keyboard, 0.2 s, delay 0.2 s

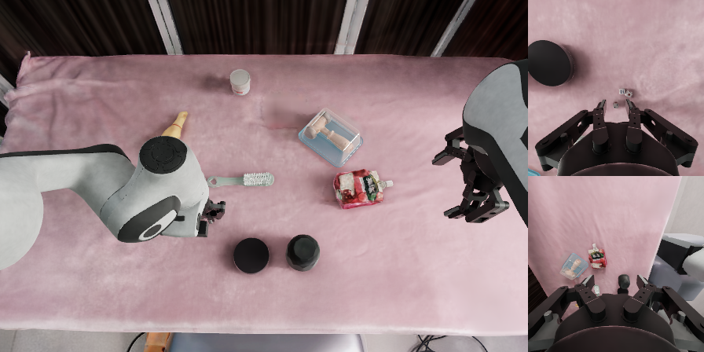R 289 592 227, -26 97 -1, 4 0 -100, 85. L -166 833 250, -1 100 0, -100 -1 4, 40. Camera 862, -2 92 39, 100 2 0

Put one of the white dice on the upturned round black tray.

L> x40
